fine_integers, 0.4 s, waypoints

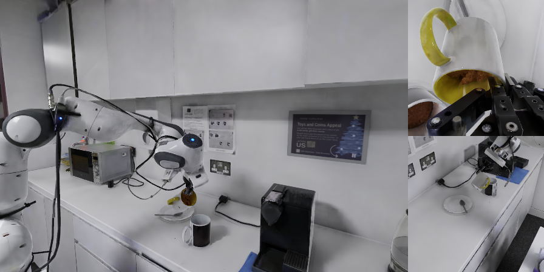R 598 -200 188, 45 41 -79, 79 24 57, 8. Camera -84 -778 559, 80 59 -12, 59 -81 0
59834,-20040,18840,15923,23568,9375,799

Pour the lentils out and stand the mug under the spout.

59375,-24003,17667,16013,22565,14283,0
